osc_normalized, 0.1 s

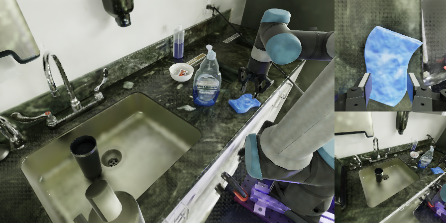R 304 -201 73, 0 1 -100, -100 10 0, 41. Camera 116 489 576, 49 -53 -69, -74 -67 -1

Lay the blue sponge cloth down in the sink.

[0.000, 0.000, 0.000, 0.000, 0.000, 0.000, -0.07]
